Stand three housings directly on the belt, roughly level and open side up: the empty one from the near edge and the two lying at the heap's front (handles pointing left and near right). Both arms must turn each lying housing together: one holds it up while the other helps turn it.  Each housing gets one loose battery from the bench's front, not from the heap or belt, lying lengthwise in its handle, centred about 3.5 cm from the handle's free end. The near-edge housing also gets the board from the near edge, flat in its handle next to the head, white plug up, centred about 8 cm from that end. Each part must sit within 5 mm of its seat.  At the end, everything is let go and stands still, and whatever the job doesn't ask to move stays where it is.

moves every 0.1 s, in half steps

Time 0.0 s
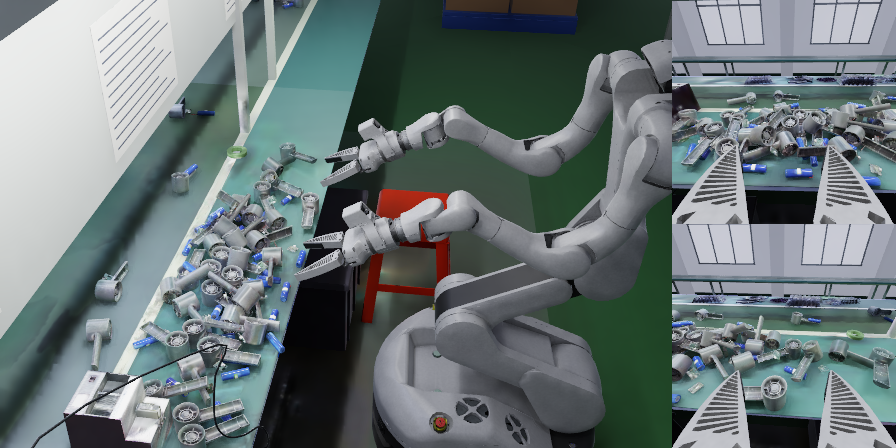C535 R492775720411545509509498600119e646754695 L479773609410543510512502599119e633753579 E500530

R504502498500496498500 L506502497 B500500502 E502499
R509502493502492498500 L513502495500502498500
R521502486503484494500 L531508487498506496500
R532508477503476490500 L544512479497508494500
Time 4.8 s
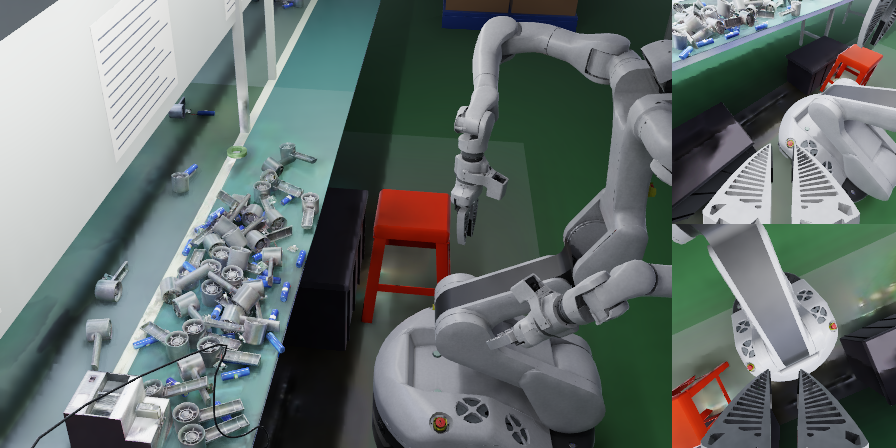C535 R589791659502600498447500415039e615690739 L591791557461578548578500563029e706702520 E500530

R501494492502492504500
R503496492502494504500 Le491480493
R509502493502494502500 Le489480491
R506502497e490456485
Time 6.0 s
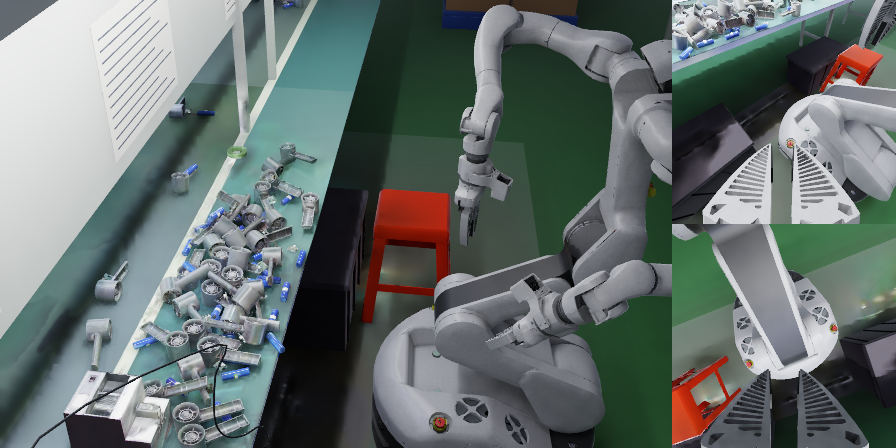C535 R589791657500600500451500413039e612681736 L590791557461578548578501563029e705700519 E500530

B519501500
B521501499
B521501499
B522501499
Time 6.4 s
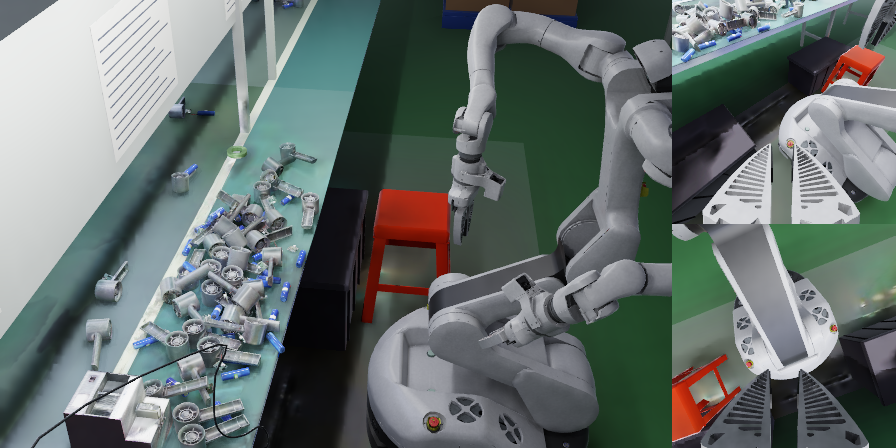C535 R585791658500600500451500413039e607681736 L585791558461578548578501563029e701700519 E500530

B522502500
B522502500
B522502500
B522502499
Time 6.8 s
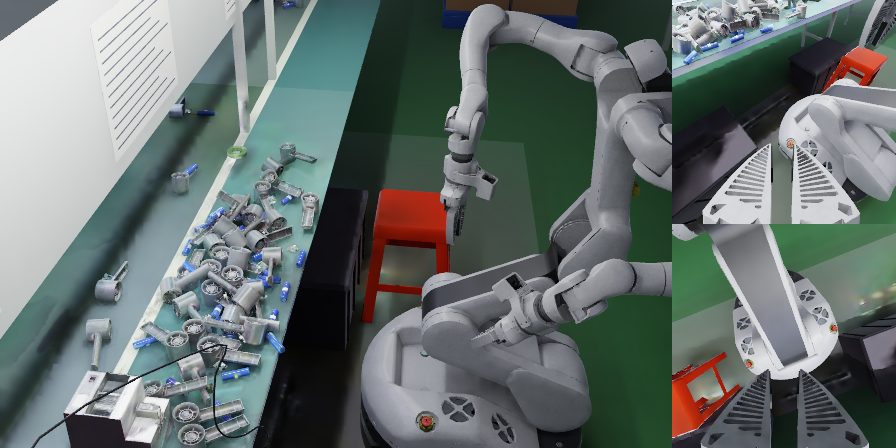C535 R580791658500600500451500413039e602681737 L581791558461578548578501563029e696700520 E500530

B522502499
B522503499
B521503499
B521503499
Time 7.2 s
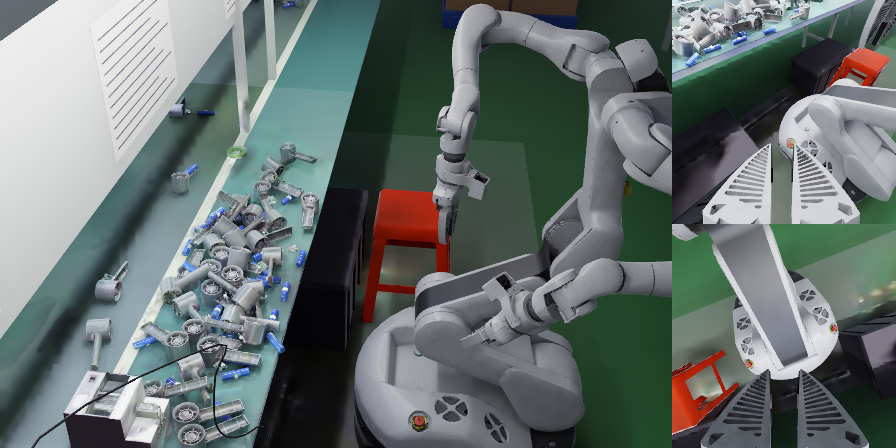C535 R575791659500600500451500413039e598681737 L576791559461578548578501563029e691700520 E500530

B521503499
B521503499
B522503499
B522503499
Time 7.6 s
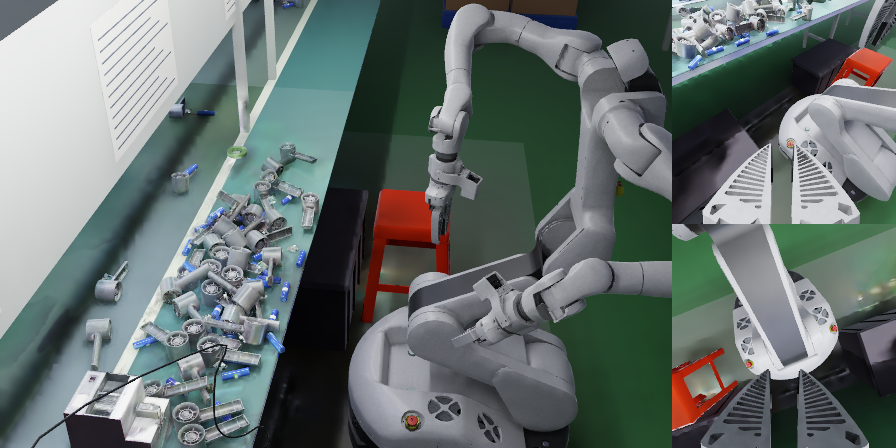C535 R571791659500600500451500413039e593681737 L571791559461578548578501563029e686700520 E500530

B522503499
B522503499
B522503499
B522503499
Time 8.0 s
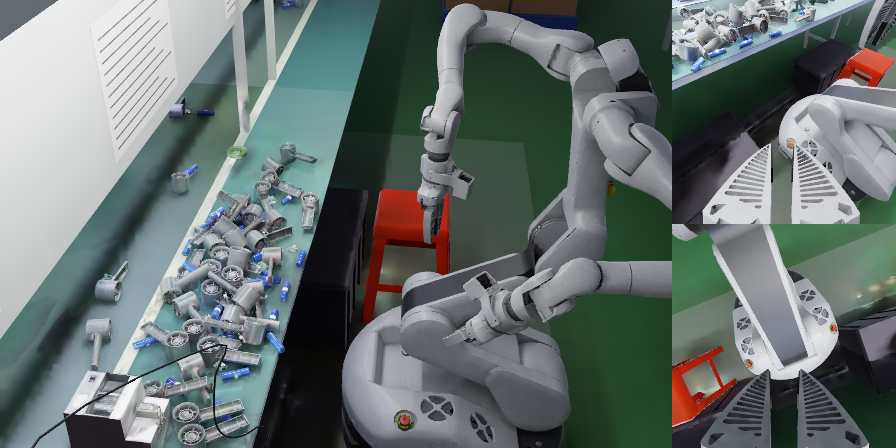C535 R565791659500600500451500413039e588681738 L565791559461578548578501563029e681700521 E500530

B522503499
B522503499
B522503499
B521503499
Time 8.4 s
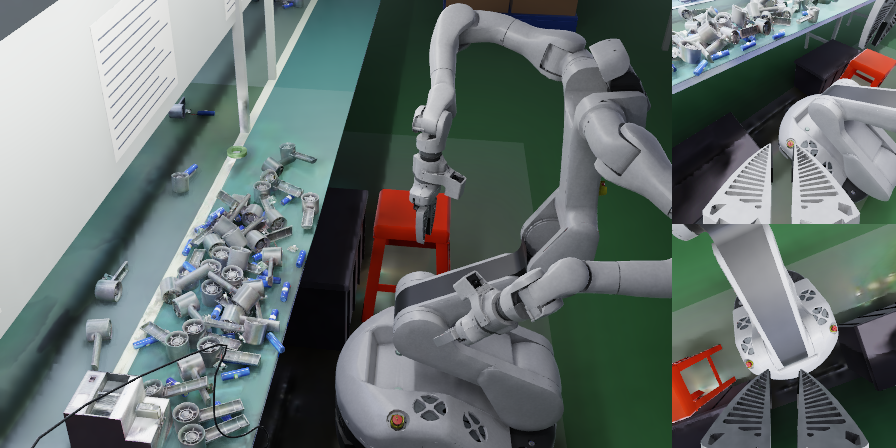C535 R560791660500600500451500413039e583681738 L560791560461578548578501563029e675700521 E500530

B521503499
B521503499
B521502499
B522502499
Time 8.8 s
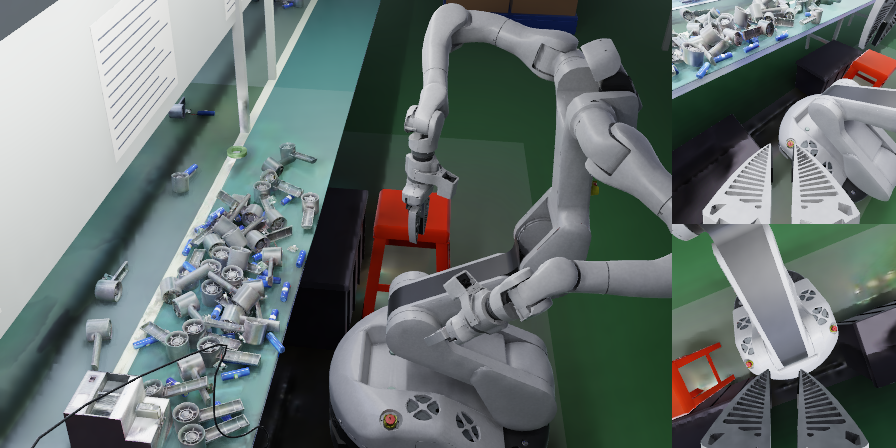C535 R556791660500600500451500413039e578681738 L555791560461578548578501562029e670700521 E500530

B522502499
B522503499
B522503499
B522503499
